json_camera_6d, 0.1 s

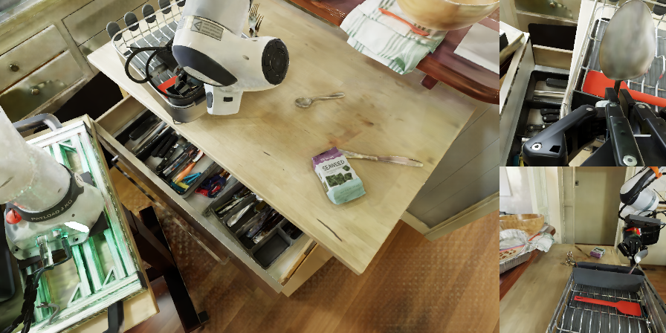R -160 -224 767, -59 -19 78, 58 -78 25, 6. Camera 778, 1 -46 -89
{"arm": {"position": [-0.160, -0.224, 0.767], "rotation": [-0.561, -0.603, -0.566, 0.578, -0.776, 0.253], "gripper": 0.006}}

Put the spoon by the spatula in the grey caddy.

{"arm": {"position": [-0.156, -0.223, 0.781], "rotation": [-0.565, -0.588, -0.579, 0.584, -0.781, 0.222], "gripper": 0.000}}
